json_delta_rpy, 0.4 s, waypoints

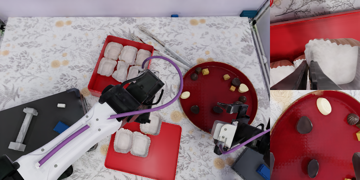R 270 -264 134, 54 62 -57, 82 -22 53, 88. L 293 -35 102, 24 -28 -93, -34 -92 19, 2. Camera 146 -1 755, 34 -2 -94, -3 -100 1

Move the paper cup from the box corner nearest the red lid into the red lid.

{"right": {"position": {"x": -0.2, "y": 0.1, "z": -0.1}}, "left": {"position": {"x": -56.9, "y": -32.6, "z": 5.3}, "rotation": {"roll": -1.6, "pitch": -2.3, "yaw": 1.4}, "grip": 0.02}}
